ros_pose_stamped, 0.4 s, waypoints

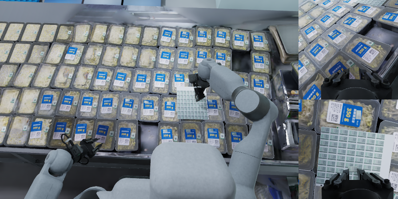R 615 -205 104, 0 0 -100, 99 15 0, 22. L 323 299 154, 57 -38 -73, -72 -66 -23, 26. Camera -43 35 1319, 47 2 -88, 5 -100 0
right_pose: {position: {x: 0.6153, y: -0.2051, z: 0.1044}, orientation: {x: -0.651, y: -0.759, z: -0.001, w: 0.000}}
right_gripper: {position: 0.0224}
left_pose: {position: {x: 0.3228, y: 0.2988, z: 0.1536}, orientation: {x: 0.833, y: -0.413, z: 0.366, w: 0.044}}
left_gripper: {position: 0.0258}

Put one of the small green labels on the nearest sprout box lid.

right_pose: {position: {x: 0.5602, y: -0.1628, z: 0.1092}, orientation: {x: -0.609, y: -0.793, z: -0.003, w: 0.001}}
right_gripper: {position: 0.0160}
left_pose: {position: {x: 0.3418, y: 0.2743, z: 0.1458}, orientation: {x: 0.752, y: -0.593, z: 0.287, w: 0.034}}
left_gripper: {position: 0.0254}
